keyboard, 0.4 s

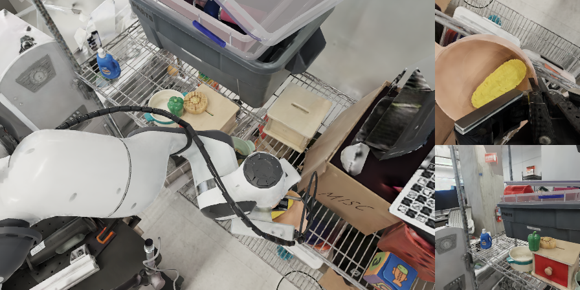R 122 846 240, 13 99 9, -98 12 18, 4. Camera 891, -1 89 46, 100 1 0

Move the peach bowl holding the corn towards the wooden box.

> f1 z24
